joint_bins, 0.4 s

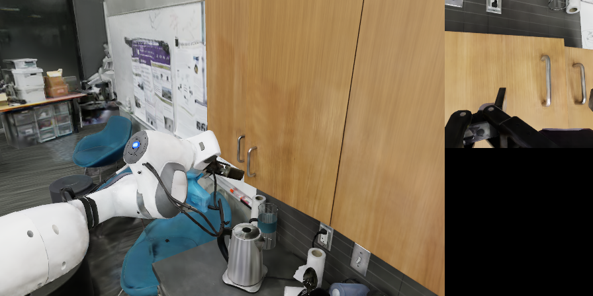R joints -4 -43 15 -139 -7 159 20, 509 111 636, 88 -2 -47, 2 100 0, 89. Camera -122 -372 1007, 73 59 -36, 63 -78 0

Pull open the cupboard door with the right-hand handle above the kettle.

128 128 128 128 128 128 128 254
